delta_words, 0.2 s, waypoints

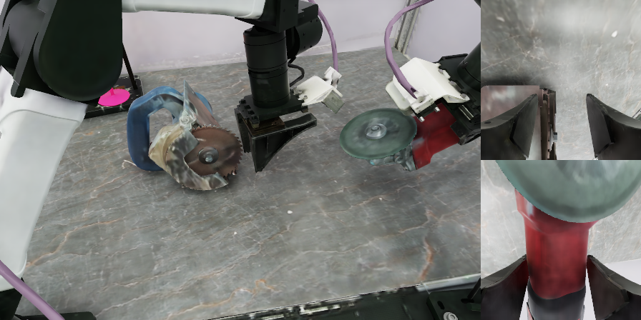R 293 292 385, -20 95 24, -32 -29 90, 62. L 16 367 412, 12 98 -12, 25 -15 -96, 57. Camera 441, -2 68 73, 100 4 0

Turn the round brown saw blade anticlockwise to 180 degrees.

R close 41 L left 13 down 12 away 8 tipaway 3 ccw 1 tipleft 3 close 1
